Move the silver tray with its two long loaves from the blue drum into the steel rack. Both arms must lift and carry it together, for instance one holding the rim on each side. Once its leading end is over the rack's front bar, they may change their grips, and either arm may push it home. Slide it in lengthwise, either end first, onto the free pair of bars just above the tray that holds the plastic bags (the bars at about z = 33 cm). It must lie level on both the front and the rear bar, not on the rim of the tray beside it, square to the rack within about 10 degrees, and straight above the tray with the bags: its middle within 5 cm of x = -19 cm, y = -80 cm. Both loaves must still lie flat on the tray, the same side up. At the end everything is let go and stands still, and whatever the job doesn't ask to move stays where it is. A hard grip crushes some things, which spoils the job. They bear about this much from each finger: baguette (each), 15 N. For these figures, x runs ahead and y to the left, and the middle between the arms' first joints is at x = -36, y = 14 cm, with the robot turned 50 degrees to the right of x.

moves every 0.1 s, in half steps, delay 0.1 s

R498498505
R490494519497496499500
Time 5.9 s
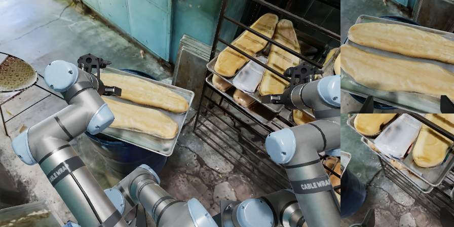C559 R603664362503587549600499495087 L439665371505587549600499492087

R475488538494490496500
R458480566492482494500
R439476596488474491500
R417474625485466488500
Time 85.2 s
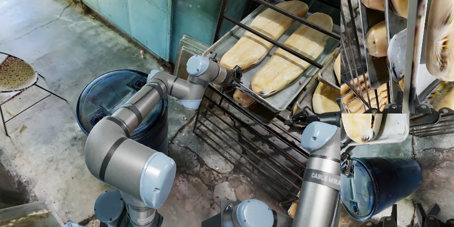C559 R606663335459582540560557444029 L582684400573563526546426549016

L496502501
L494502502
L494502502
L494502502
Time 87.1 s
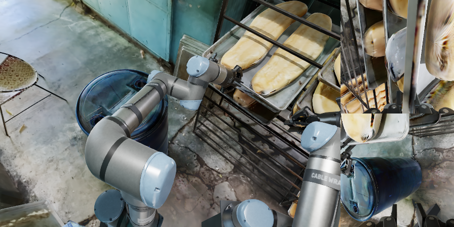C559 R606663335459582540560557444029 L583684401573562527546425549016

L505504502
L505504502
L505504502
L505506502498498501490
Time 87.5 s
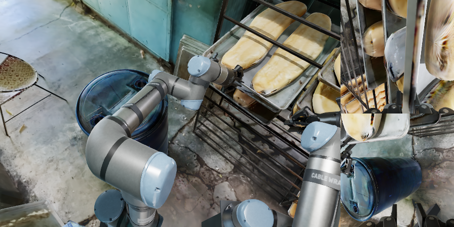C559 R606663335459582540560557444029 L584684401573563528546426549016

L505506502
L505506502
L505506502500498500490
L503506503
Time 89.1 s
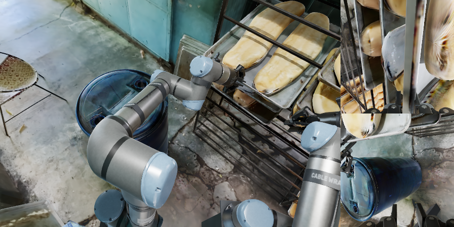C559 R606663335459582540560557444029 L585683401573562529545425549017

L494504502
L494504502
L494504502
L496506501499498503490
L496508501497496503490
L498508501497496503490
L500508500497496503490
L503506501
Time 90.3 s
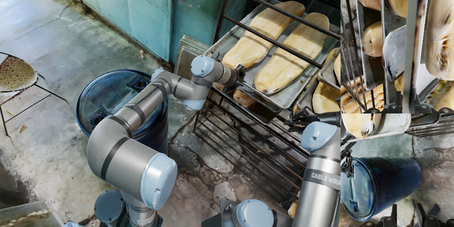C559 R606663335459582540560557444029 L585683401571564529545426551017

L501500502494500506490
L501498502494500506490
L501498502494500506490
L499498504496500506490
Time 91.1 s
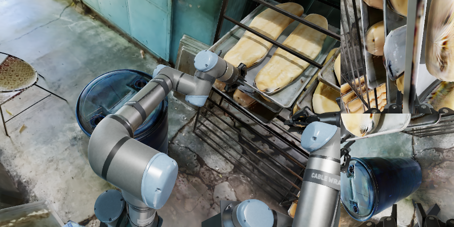C559 R606663335459582540560557444029 L586682401569567526547430554016

L508494516
L514494521
L515494524
L514496522
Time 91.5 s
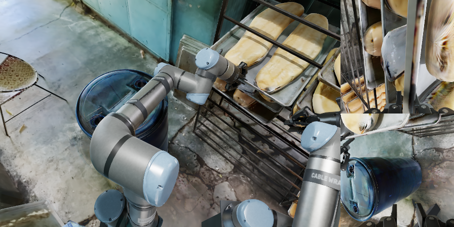C559 R606663335459582540560557444029 L587682403569568526548431554016

L514496522
L512496523
L512496521501502502490
L512496521
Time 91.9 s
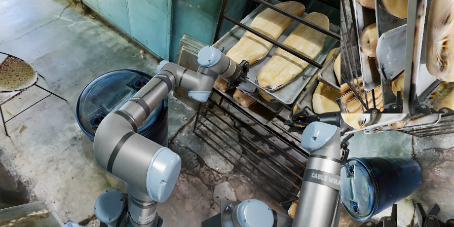C559 R606663335459582540560557444029 L589682405569568526548431554016

L508496516
L510498516
L507498514
L508498516
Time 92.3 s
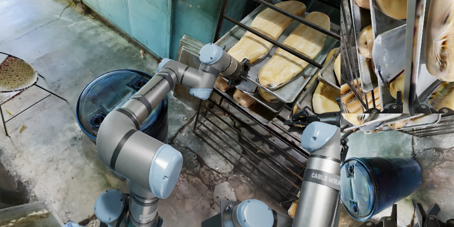C559 R606663335459582540560557444029 L591682407569568525549431554016

L507498514
L507498514
L507498513
L507498513
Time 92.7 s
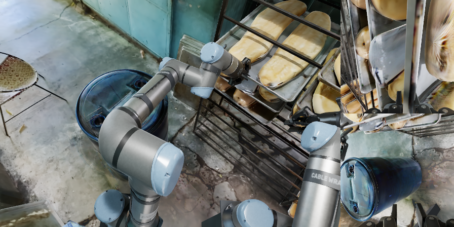C559 R606663335459582540560557444029 L592682408569568525549431554016

L504498511
L503498509
L503498509
L503498509
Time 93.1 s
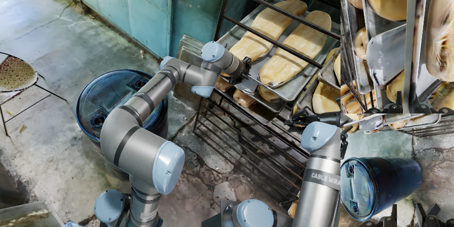C559 R606663335459582540560557444029 L592682410569568525549431554016

L503498509
L503498509
L503498509
L503498509
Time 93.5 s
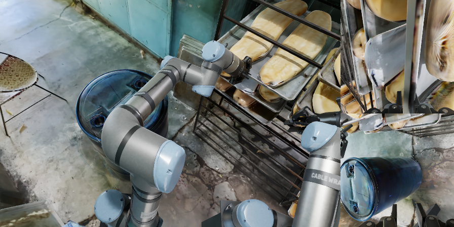C559 R606663335459582540560557444029 L593682410569568525549431554016

L503498509
L503498509
L503498509
L503500508
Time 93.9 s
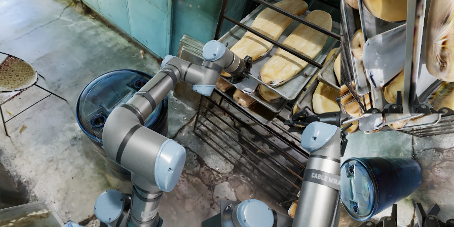C559 R606663335459582540560557444029 L594682411569568525549431554016

L502500506
L501500504
L499498504
L499498504
L499498503
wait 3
L499500503500502500515
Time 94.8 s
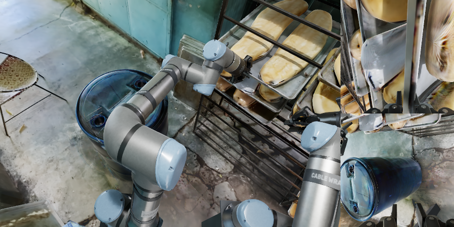C559 R606663335459582540560557444029 L594682412569568525549431554015

L499500503500502500515
L498500501500502500515
L497498499499500498515
L490492495499500498512
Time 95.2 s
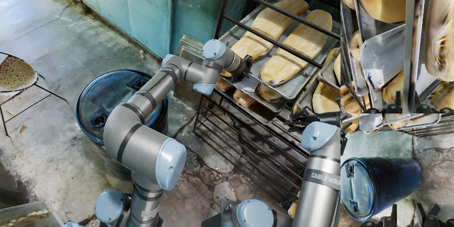C559 R606663335459582540560557444029 L594681412569568525549431553031

L482484492
L474476488
L477480489
L476478487
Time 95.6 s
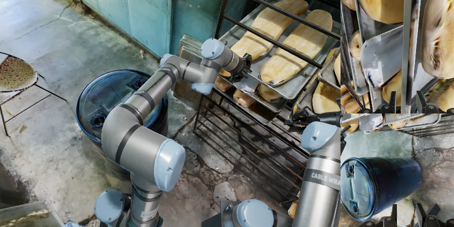C559 R606663335459582540560557444029 L592679412569568525548430553030

L474476488
L472472487
L477474489
L479470488
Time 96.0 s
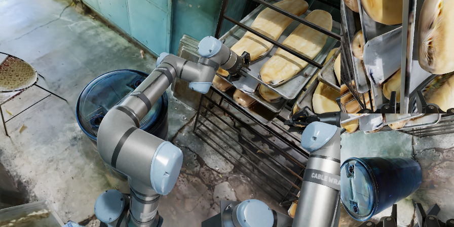C559 R606663335459582540560557444029 L589676411569567525548430553030

L483468489
L483462489
L485458488
L485456488
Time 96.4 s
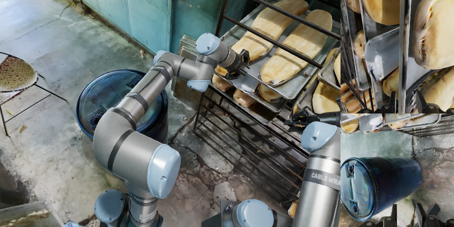C559 R606663335459582540560557444029 L587672410569568525548431553030

L487458488
L490468491
L494480494
L496488495
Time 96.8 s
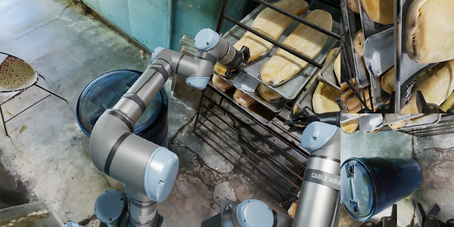C559 R606663335459582540560557444029 L585667408569568525548431553030

L499496496
hold
hold
hold
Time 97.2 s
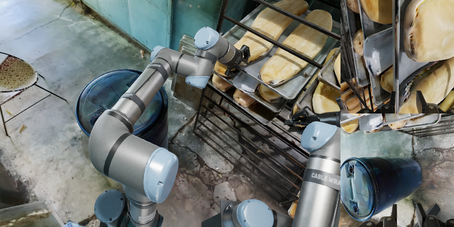C559 R606663335459582540560557444029 L585666408569568525548431553030

hold
hold
hold
hold
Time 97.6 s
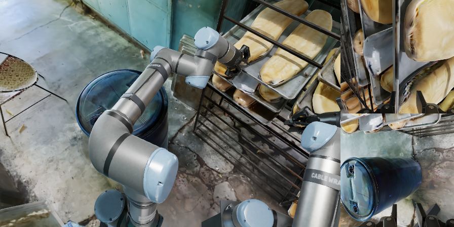C559 R606663335459582540560557444029 L585666408569568525548431554030

hold
hold
hold
hold
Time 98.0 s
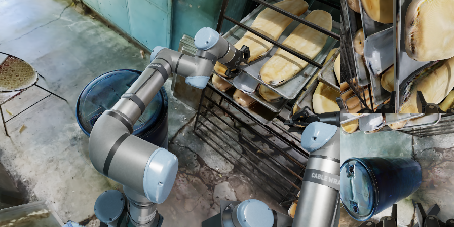C559 R606663335459582540560557444029 L585666408569568525548431554030

hold
hold
hold
hold
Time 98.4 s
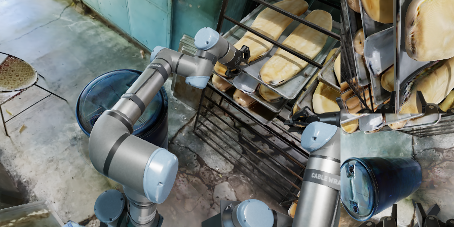C559 R606663335459582540560557444029 L585666408569568525548431554030

done
